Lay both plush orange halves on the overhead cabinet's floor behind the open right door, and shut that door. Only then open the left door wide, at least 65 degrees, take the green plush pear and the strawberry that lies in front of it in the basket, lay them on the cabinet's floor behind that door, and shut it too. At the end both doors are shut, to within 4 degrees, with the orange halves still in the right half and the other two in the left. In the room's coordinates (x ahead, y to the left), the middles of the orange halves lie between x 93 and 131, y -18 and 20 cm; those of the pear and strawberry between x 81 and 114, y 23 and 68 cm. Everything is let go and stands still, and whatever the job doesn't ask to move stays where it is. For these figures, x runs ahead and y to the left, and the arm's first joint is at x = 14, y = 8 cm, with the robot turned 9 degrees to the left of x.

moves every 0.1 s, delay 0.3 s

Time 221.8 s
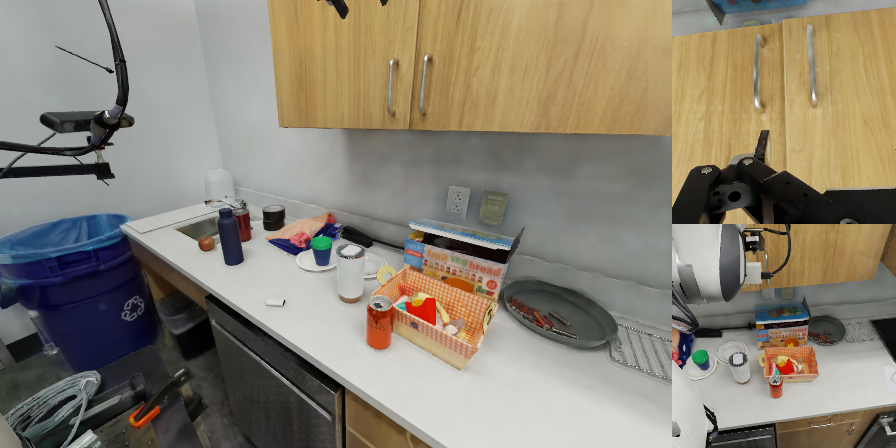C522 R516458396555562557428500570087e403446275

R490506490
R491504491
R492502493
R495501496
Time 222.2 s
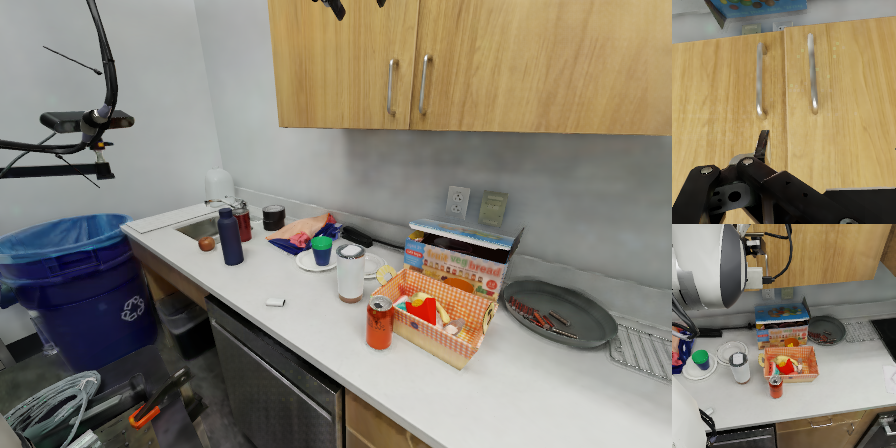C522 R515459394554562556428500569087e401447273

hold
R502500501
R503500502
R504500503
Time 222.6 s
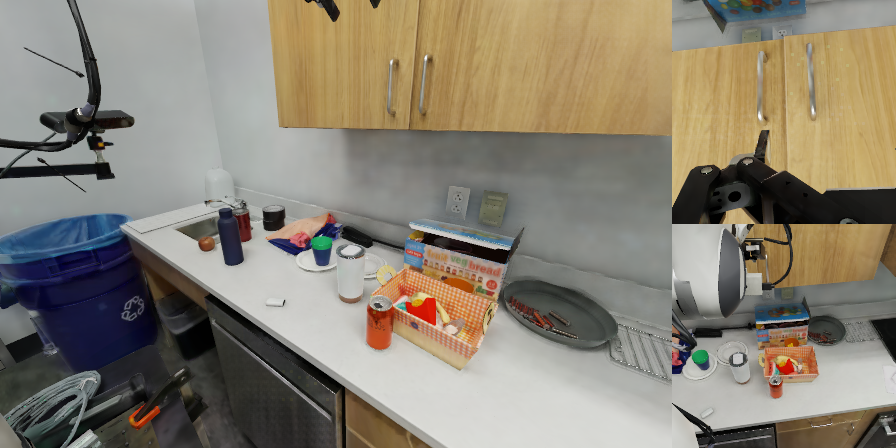C522 R512460392554562557428500569087e399447270

R503499503
R503499503
R503499503
R503499503
R503499503
R503499503
R503499503
R503499503
R502499502
R501499502
hold
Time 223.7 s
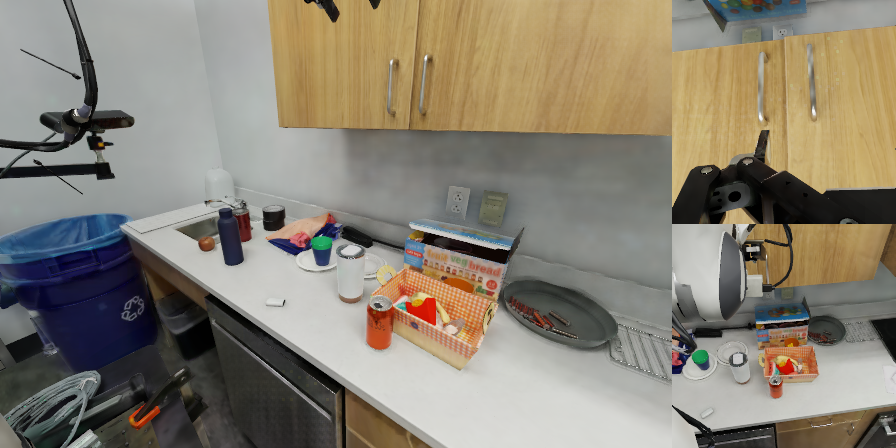C522 R512460392554562557428500569087e399447270

hold
hold
hold
hold
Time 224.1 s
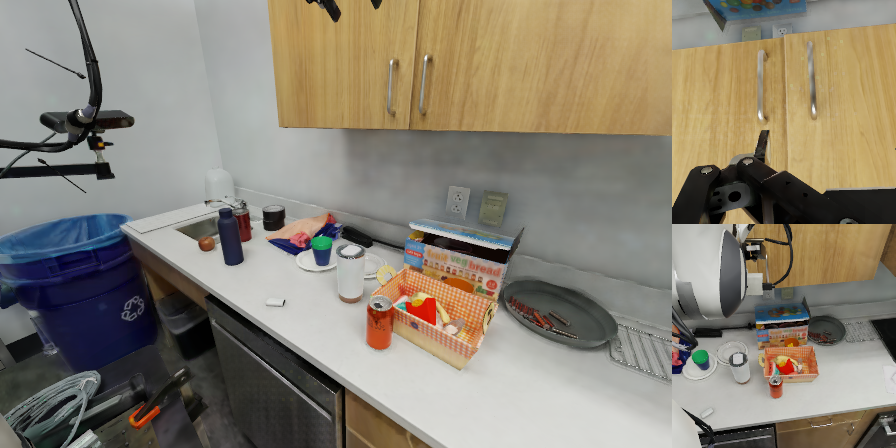C522 R513460392554562557428500569087e399447271

hold
hold
hold
hold
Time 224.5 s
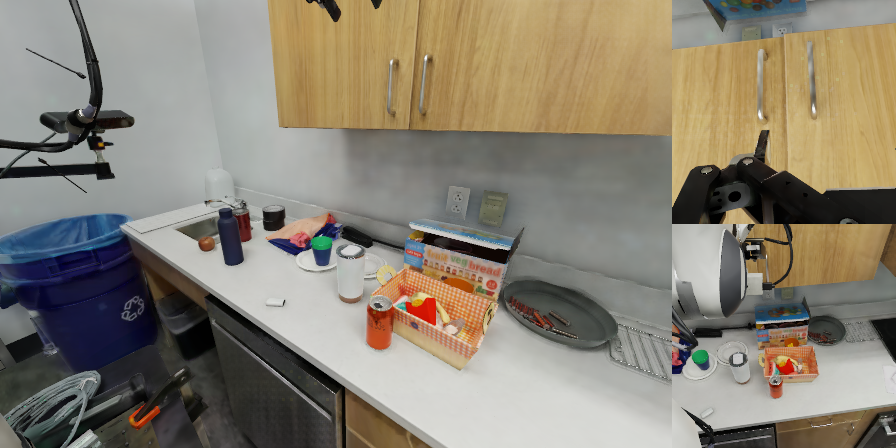C522 R513460393554562557428500569087e399447271

hold
hold
hold
hold
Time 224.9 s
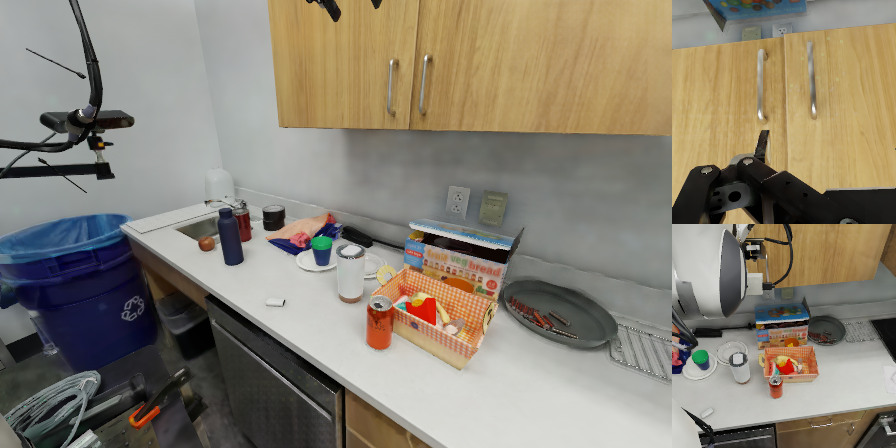C522 R513460393554562557428500569087e399447271

hold
hold
hold
hold
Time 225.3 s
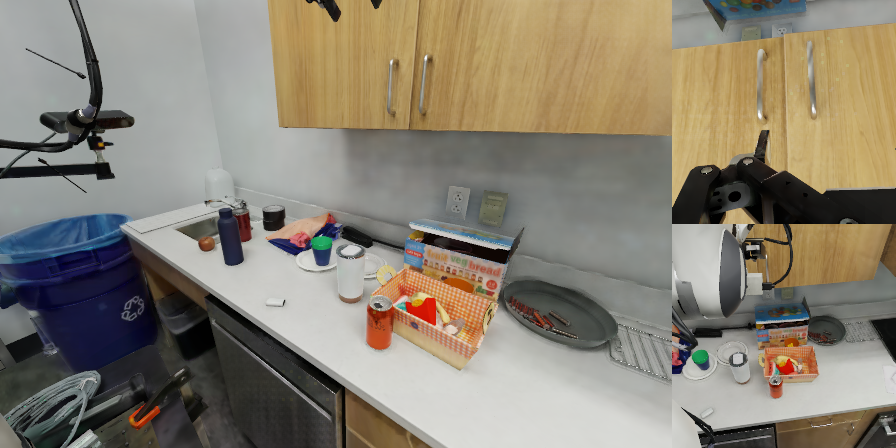C522 R513460393554562557428500569087e399447271

done
